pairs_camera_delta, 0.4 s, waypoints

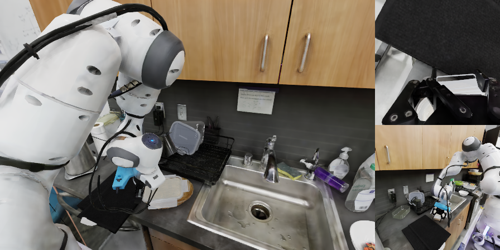R -217 304 804, -30 74 61, -5 -65 76, 68. Camera 808, -6 -89 -46

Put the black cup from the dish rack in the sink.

position x=+4 y=-15 z=-12 rotation rx=+0.0 ry=-0.2 rz=+0.2 grip=+20
